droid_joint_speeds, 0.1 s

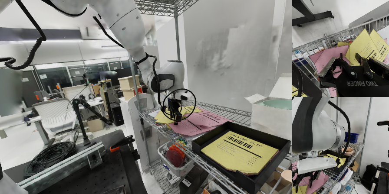R joints 11 46 6 -105 22 156 10, 630 214 37, 6 25 -97, 25 93 26, 56. Camera 308 -266 342, 32 92 -23, 92 -36 -16

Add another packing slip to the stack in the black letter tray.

[-0.01, 0.00, 0.01, 0.01, -0.02, -0.01, 0.01, 0.37]
